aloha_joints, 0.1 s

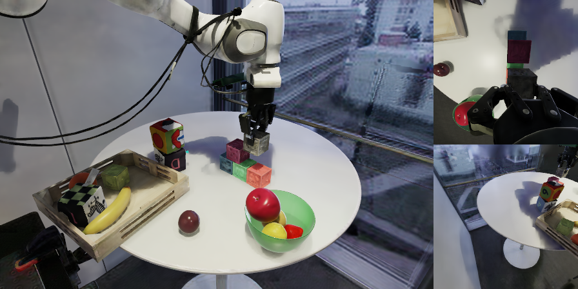R joints 6 40 -18 -80 13 118 75, 718 -98 145, -1 0 -100, 100 4 -1, 46. Camera 190 -490 483, 60 64 -48, 72 -69 0
[0.099, 0.704, -0.312, -1.400, 0.220, 2.058, 1.303, 0.52]

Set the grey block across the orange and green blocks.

[0.105, 0.726, -0.308, -1.427, 0.230, 2.108, 1.302, 0.06]
